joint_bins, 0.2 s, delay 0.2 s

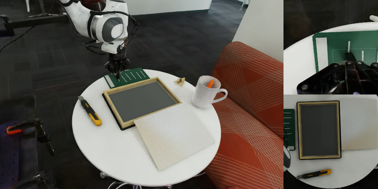R joints 16 43 11 -106 -16 148 126, 565 286 16, 0 0 -100, 100 0 0, 1. Camera 326 -390 551, 37 64 -67, 90 -43 9

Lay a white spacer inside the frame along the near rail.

121 123 135 133 135 109 119 0
